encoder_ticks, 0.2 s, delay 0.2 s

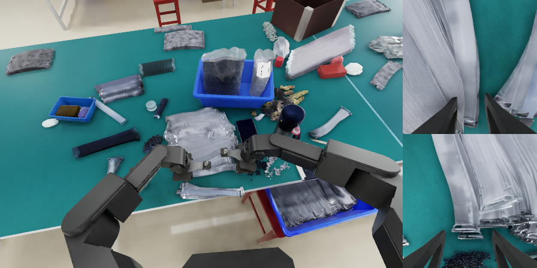R joints -63 18 83 -72 -61 29 62, 585 -2 21, 4 29 -96, 99 -11 1, 59. L joints 58 -39 -72 78 48 -57 -63, 566 204 18, 5 -11 -99, -99 9 -6, 33. Torso joints 90. Base. Camera 261 134 795, 53 0 -85, -7 -100 -4
1326,2257,2997,1232,1357,2378,2752,59,2711,1603,1227,2930,2590,1403,1328,33,90,0,0,2048

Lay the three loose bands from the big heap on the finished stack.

1329,2257,2999,1239,1360,2378,2751,60,2701,1609,1229,2921,2581,1404,1335,33,90,0,0,2049
